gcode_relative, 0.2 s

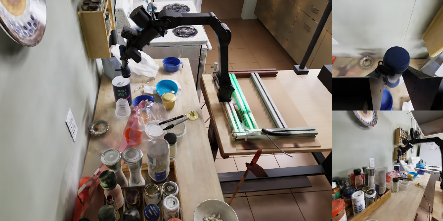R 497 25 286, 77 4 -64, 4 -100 -1, 22. Camera 365 955 852, -4 -72 -70, -100 6 0

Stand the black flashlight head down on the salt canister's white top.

G91 G1 X20.2 Y-12.7 Z-9.5 A-0.1 B0.0 C-1.2 S0.0
